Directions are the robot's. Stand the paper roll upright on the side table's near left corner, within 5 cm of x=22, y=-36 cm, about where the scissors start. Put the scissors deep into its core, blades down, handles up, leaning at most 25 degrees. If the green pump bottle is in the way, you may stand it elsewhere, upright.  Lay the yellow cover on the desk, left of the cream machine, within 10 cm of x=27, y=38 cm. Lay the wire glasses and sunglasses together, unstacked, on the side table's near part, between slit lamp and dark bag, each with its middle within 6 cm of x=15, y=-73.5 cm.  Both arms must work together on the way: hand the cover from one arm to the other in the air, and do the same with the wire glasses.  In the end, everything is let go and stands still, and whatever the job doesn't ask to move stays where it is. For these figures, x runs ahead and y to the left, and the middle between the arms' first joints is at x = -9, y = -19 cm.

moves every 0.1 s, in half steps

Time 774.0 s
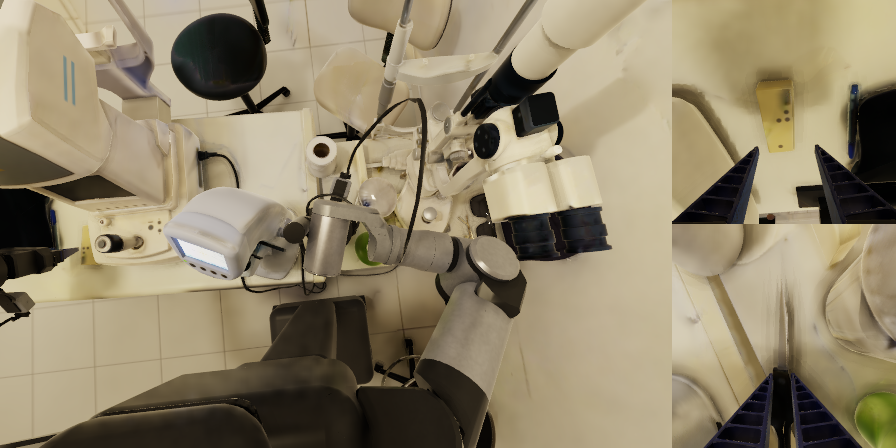C584 R498685274502595530595508470020e559619241 L327674250496598518400497498057e346586173

R502458532518538518490e521492490
R504450537520542522490e521492488
R504444537521544525490e524492487
R506438537521546527490e524490487
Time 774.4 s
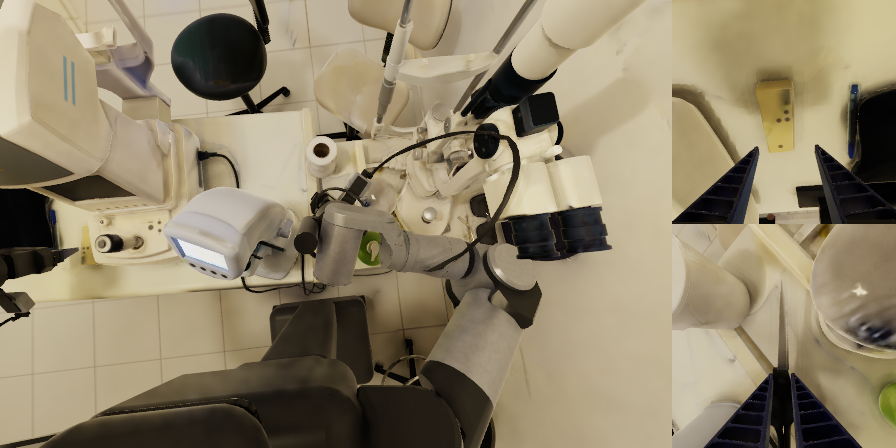C584 R498676281498591542581526447020e563617239 L327674250496598518400497498057e346586173

R506436535521544529490e524490487
R510434535521544531490e524488487
R508434531521540531490e524488487
R509434529521536529490e521488488
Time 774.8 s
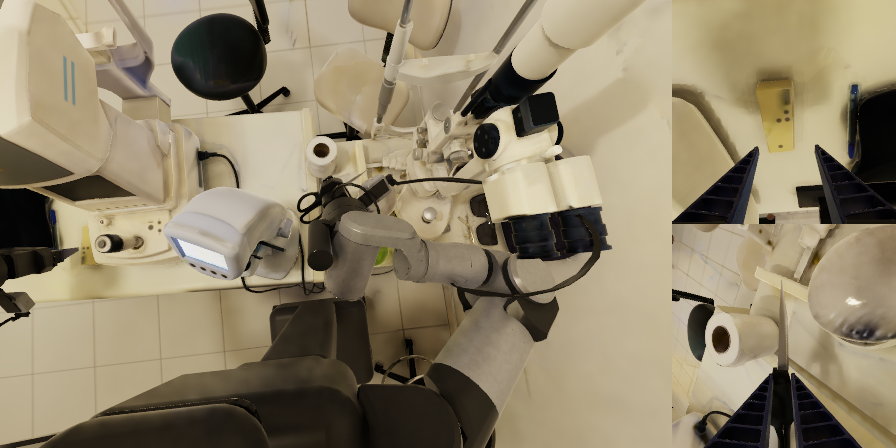C584 R500661289495581558547553430020e569615236 L327674250496598518400497498057e346586173

R509438523519532528490e519490488
R508444519515528526490e518490488
R506454515512522521490e513492493
R507464511510516515490e509494493
